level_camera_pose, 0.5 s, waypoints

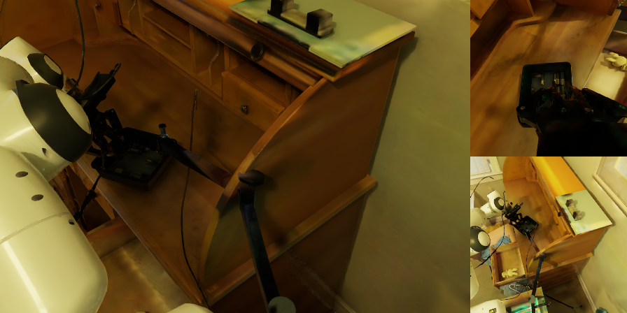R -290 747 832, 56 83 -3, -34 20 -92, 23. Camera 1026, 0 68 74, 100 1 0
R428687458556583497466520408023

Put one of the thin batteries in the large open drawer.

R441688471500600499465500406024
